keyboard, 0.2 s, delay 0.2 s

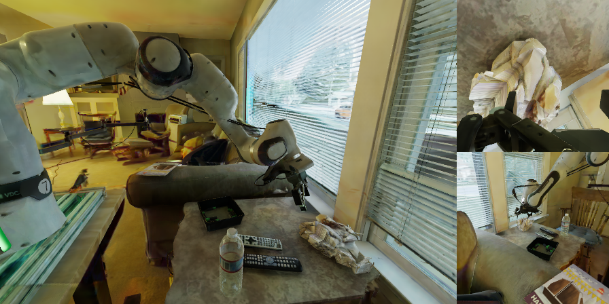R 307 388 635, 40 91 -3, 45 -17 88, 88. Camera 520, 0 28 96, 100 -2 0

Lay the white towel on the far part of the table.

> a2 r4 x1
